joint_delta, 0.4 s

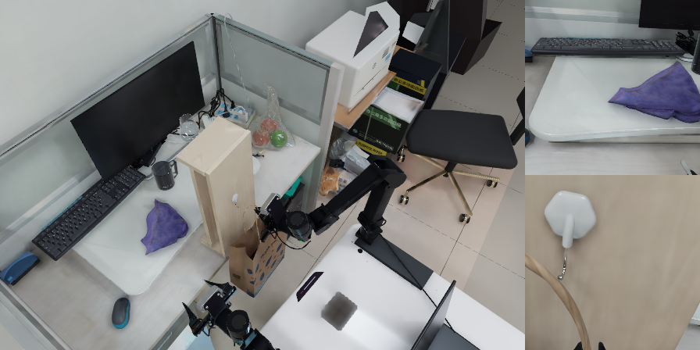R joints 67 88 49 21 60 9, 289 -8 242, 97 12 -19, 14 -99 9, 3. L joints 1 0 2 -4 -1 -2, 244 309 196, 100 3 -6, 4 -100 3, 88. Camera -175 509 1330, 40 -46 -79, -75 -67 1

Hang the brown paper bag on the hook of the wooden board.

R444558485595445468497
